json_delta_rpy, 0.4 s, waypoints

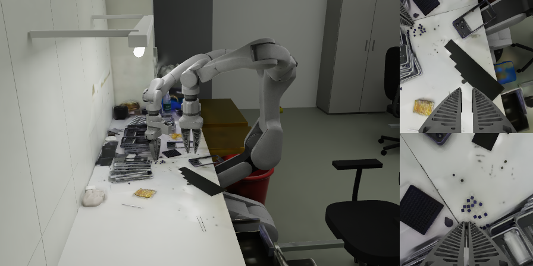R 580 -24 14, 0 0 -100, 52 85 0, 5. L 410 261 169, -1 -5 -100, -97 24 0, 24. Camera 526 1787 808, -9 -93 -34, -100 10 0

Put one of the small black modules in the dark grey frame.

{"right": {"position": {"x": -1.7, "y": -0.4, "z": 16.2}, "rotation": {"roll": 0.0, "pitch": 0.0, "yaw": -0.1}, "grip": 0.02}, "left": {"rotation": {"roll": 0.0, "pitch": 0.0, "yaw": 0.1}, "grip": 0.21}}
